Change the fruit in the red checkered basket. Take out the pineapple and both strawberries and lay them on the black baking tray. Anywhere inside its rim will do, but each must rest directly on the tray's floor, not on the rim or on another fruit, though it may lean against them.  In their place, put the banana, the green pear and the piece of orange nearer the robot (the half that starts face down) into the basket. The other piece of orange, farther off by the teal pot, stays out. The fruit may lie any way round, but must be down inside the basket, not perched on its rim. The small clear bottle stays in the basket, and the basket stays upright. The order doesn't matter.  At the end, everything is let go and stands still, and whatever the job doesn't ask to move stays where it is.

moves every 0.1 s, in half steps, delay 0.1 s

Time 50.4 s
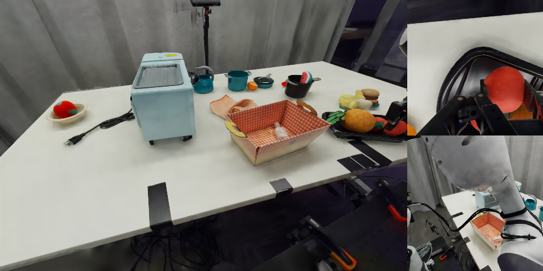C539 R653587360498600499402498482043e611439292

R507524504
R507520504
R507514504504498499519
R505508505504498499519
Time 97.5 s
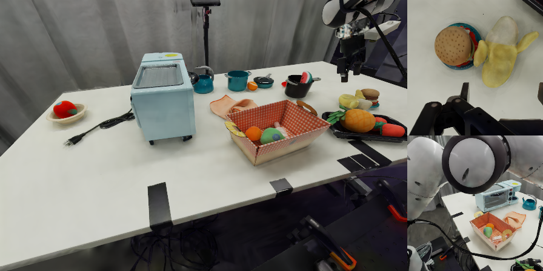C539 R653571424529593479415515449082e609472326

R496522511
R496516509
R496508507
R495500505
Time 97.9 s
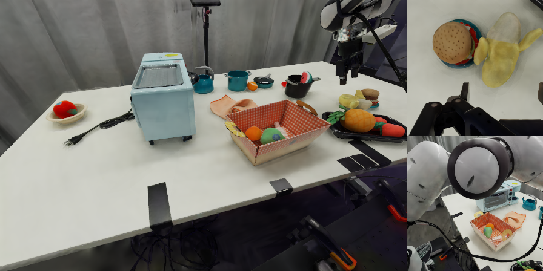C539 R653574425528593478416513447082e609474327

R496496501
R496496499
R497498497
R497500497
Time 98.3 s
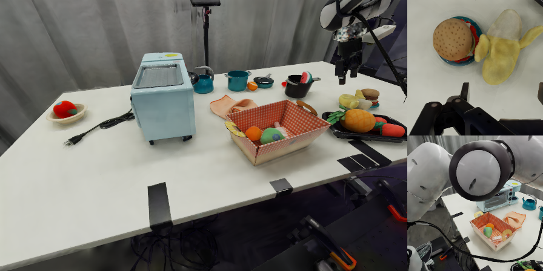C539 R653574425527594479416513447082e609475328

R499500496
R499498496
R499498496
R499498496
R499498496
R499498496
R499498496
R499498496
R499498496
R499498496
R499498496
R499498496
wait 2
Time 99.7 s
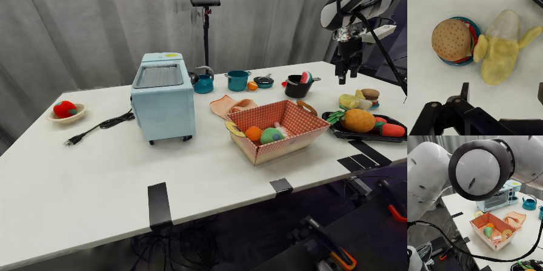C539 R653573425527594478416512447082e609475328

hold
hold
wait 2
R501514494502498500500
R500526484504496501500
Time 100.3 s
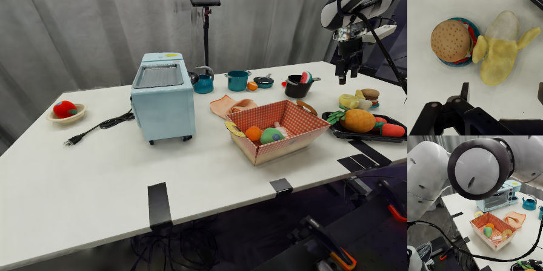C539 R653573425527594478416512447082e609474327

R508548482504496501500
R515564478
R522574480
R527578483
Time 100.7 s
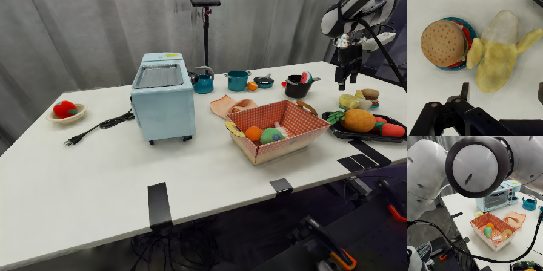C539 R653580421526594479416511447082e609473327

R527570492
R524564498
R521556503
R520550506
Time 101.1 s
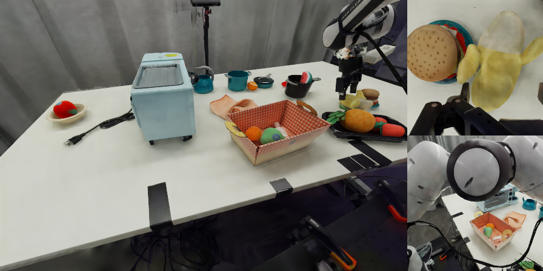C539 R656589418526594479416511447082e610475327

R516536509
R515524511
R513514513
R511510514
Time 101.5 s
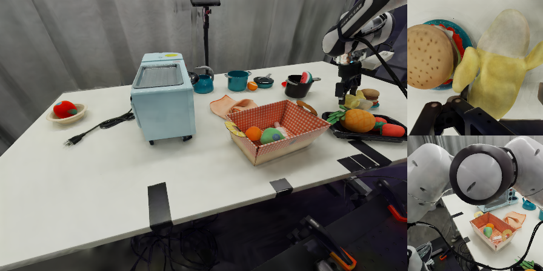C539 R657593417526594479416511447082e611476328

R511510514503498497460
R511510512503498497460
R509508510501498498460
R506506507500498498460
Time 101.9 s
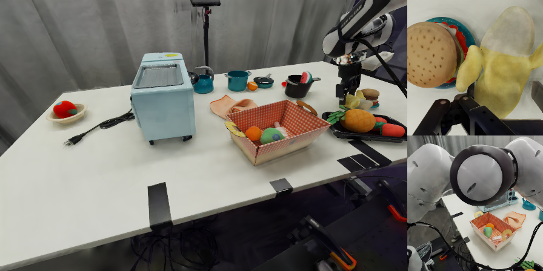C539 R657594418526595481417512446065e611477328

R503502503500500500460
R499504502500500500460
R498502500500500500460
R498502500500500500460
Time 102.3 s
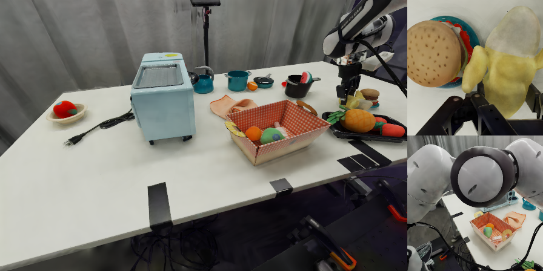C539 R658594419527594481417513446050e611477328

R498502500500500500460
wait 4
R495488503
R491474506
R484448512
R476426514
R474398512
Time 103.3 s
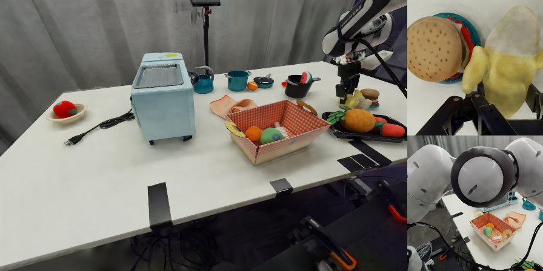C539 R657593420527595482417513446049e611477328

R475378508
R482376500
R487382495
R493416487
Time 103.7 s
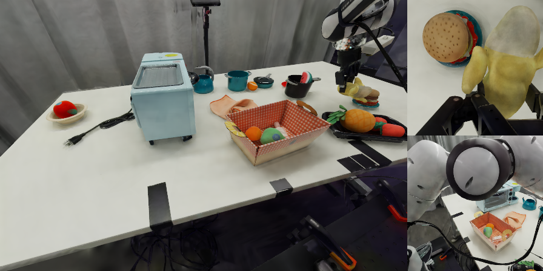C539 R654579424527595483417513446049e610473327

R496446484
R498470482
R498480482
R498480482
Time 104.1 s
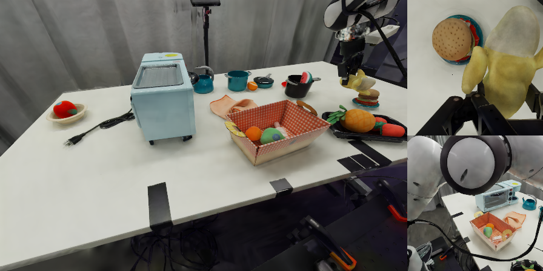C539 R653573425526595483417513447049e610471325

R500480484
R499480486
R499482488
R500488490
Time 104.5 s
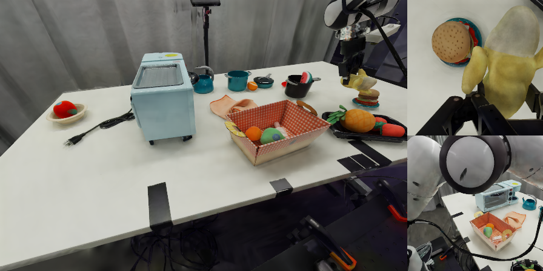C539 R653572424527595481417513446049e610470325

R500494492
R503500493
R503502495
hold
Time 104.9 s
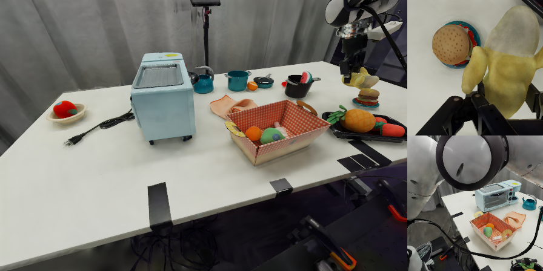C539 R653571422527594481417513446049e609469324

hold
R499502504
R499500504
R499500504
R501500504
R501502504
R501502504
R501502504
hold
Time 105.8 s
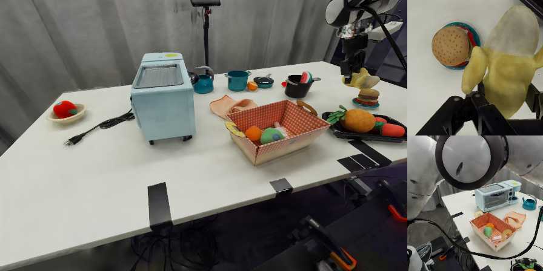C539 R653571422527594481417513446049e609469324

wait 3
R486498493
R470494484
R448488471500498500490
R429480459
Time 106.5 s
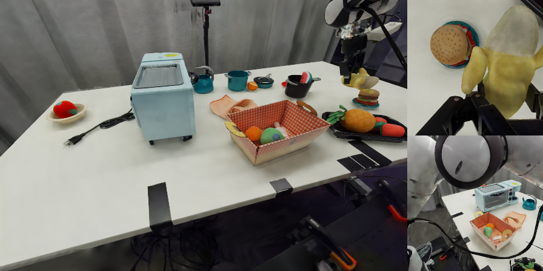C539 R652571422527594481417513445049e608467323

R420472449
R417468443500500500490
R420464440
R422464440
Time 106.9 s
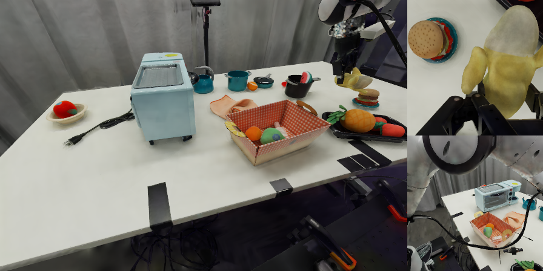C539 R640568417526595481418512443049e604461319

R425464441501500498490
R423464442
R423462444
R424460446502500500490
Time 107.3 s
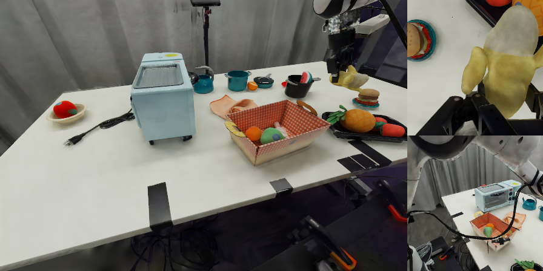C539 R628564409527595481419511442049e600453312

R426456447
R428454447502500500490
R430452446
R430452444501500498490
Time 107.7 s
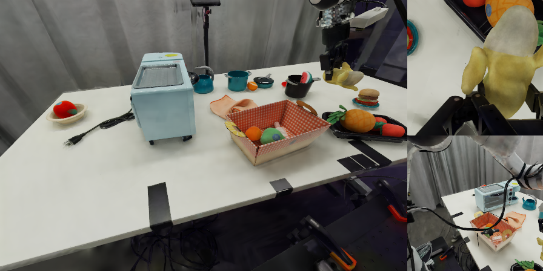C539 R617559403526595482420511441049e598447305

R429450443
R431450442
R431450442499500496490
R432450444
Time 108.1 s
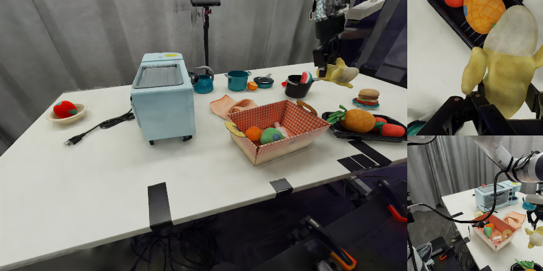C539 R605553397525595484421511440048e596442297

R432452444
R432454444
R432460444499500496490
R432466444
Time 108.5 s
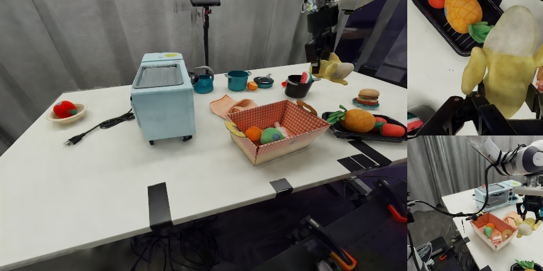C539 R593547390525595484422511439048e595438291

R429474443
R427482443
R427494443499502496490
R428506445
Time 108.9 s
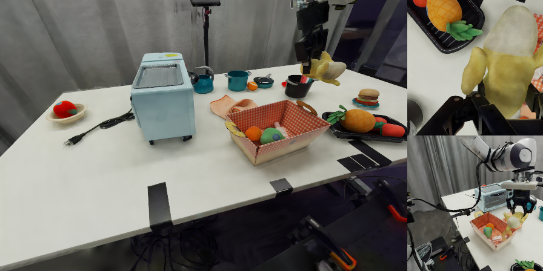C539 R582545383526595485423511437048e594436285

R432520448499502496490
R433530452
R442546462500502500490
R448558469
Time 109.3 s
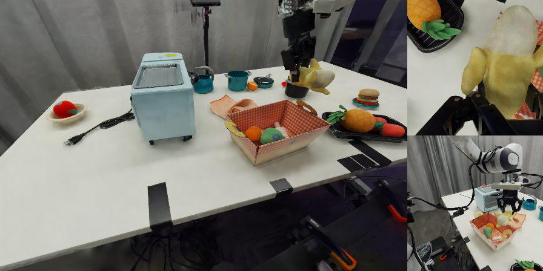C539 R571549375528595484424512436048e592435283

R463572482
R473584492
R484592500
R489596505
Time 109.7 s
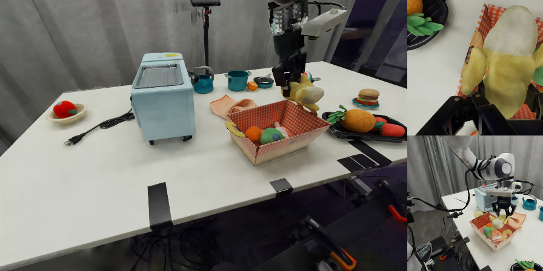C539 R566559370527595485424511435048e590436285

R492594508
R494586510
R497568513
R497556515
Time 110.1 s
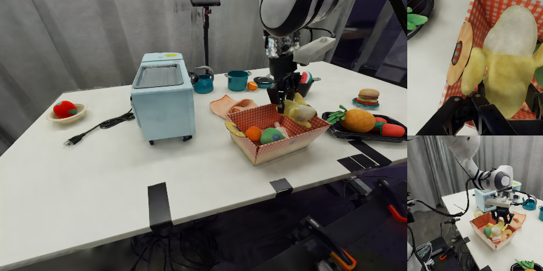C539 R565573369526595484424510436048e587439291

R500544516
R502538516
R502532516
R504526516
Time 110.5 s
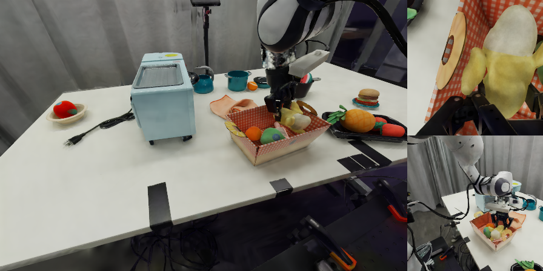C539 R565580369526595484424510436048e586442295

R504524516
R504522516
R504524516
R504524516
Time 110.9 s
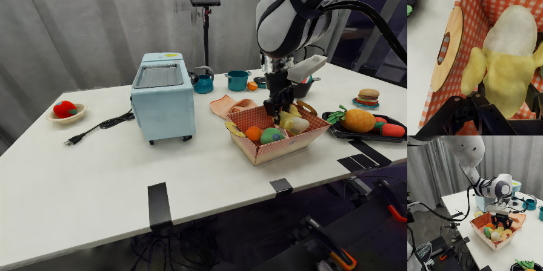C539 R565583369526595484424510436048e585443296

R503520514
R503514514503502495524
R503508514503502495524
R503506514503504497524
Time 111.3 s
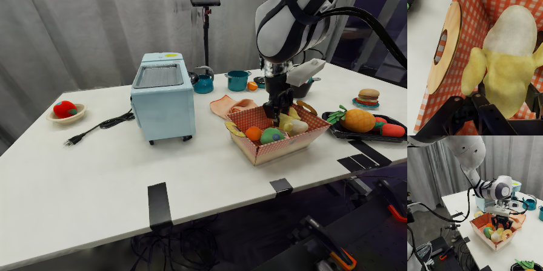C539 R565585369526595484424510436051e585444297

R501504514501504498518
R501504512501504498509
R501504512
R501504512
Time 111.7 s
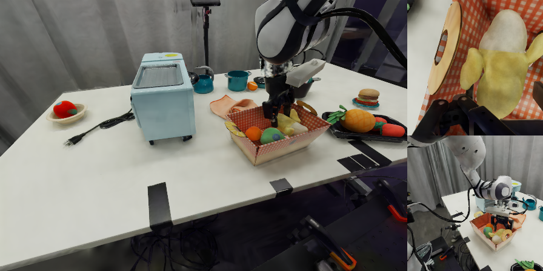C539 R565585370527595485424511436072e584444298

R499502513
R500502508
R499500504
hold
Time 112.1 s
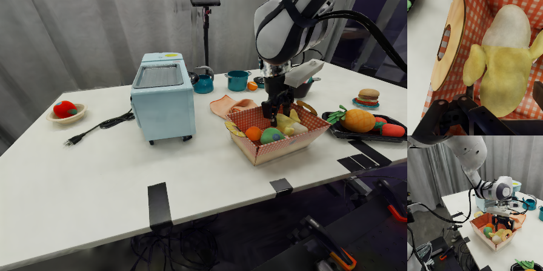C539 R565586371527595485423512437072e584445299

hold
R499498496
R499498496
R499498496
R501498496
R501498496
R501498498
hold
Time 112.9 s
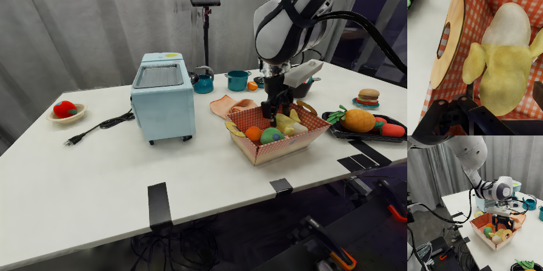C539 R565586371527595485423512437072e584445299

hold
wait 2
R496486501
R493472504
R487448507
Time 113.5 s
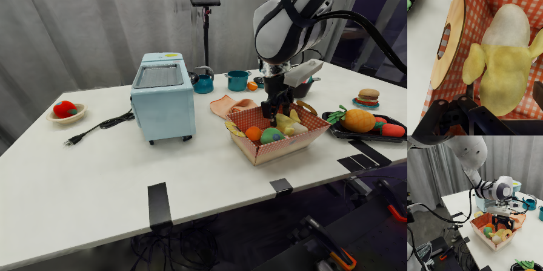C539 R565585371527595484423512437072e584445299

R481428508
R478406509
R475394508
R478390503500500502516
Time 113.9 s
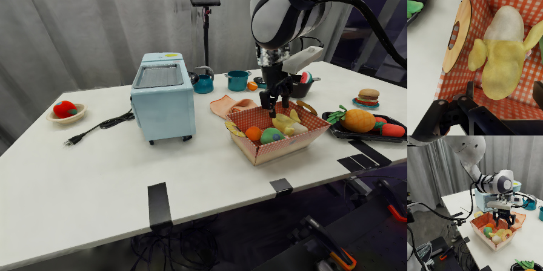C539 R563576374529595485423513437072e585443296

R479392499499500504516
R484406493499500504514
R486420491497498507500
R487450489497498507500
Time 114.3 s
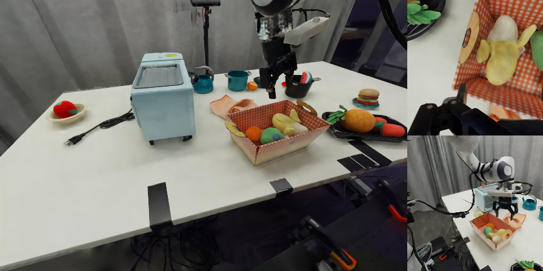C539 R562560376530594486423515438088e587439290

R487474487496498507500
R487492487496498507500
R487500487496498507500
R487502489496498507500
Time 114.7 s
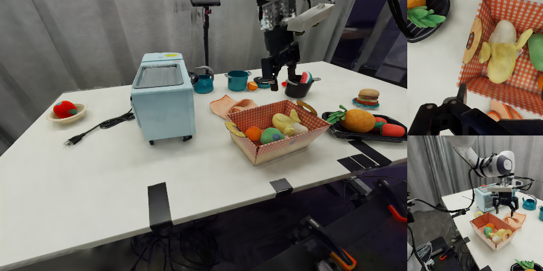C539 R562555376530594486423515438088e588438288

R487502489496498507500
R489502490497498505500
R494500493
R497500495
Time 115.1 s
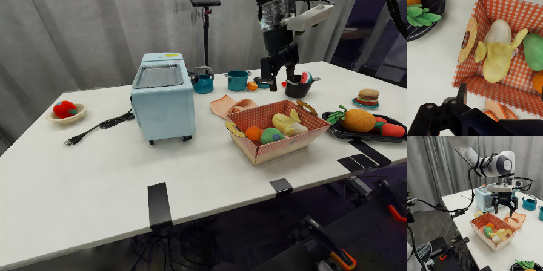C539 R560555375528595485423512437088e588438288

hold
hold
R504500499
R504500499
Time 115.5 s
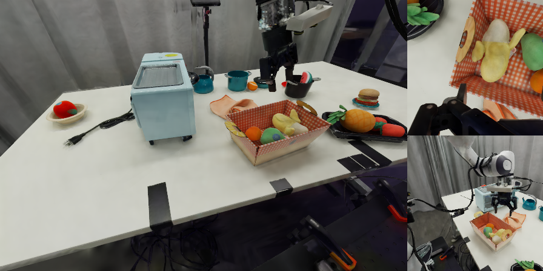C539 R560555374527595485424512437088e588438288

hold
hold
hold
hold
